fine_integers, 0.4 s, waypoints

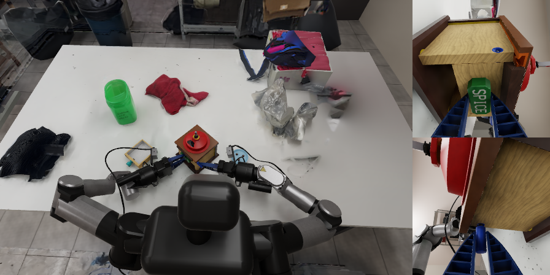R 346 16 99, 24 96 -13, 19 -18 -96, 14. L 391 104 76, 54 -84 -1, 1 -1 100, 28. Camera -130 -32 1051, 55 3 -83, 5 -100 0
34562,1588,9904,-17175,64,-3514,1356,39082,10385,7621,15333,4560,4447,2787

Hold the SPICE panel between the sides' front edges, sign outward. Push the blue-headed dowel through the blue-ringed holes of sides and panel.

34940,2046,9906,-17163,65,-3528,0,39106,10407,7617,15334,4546,4436,0
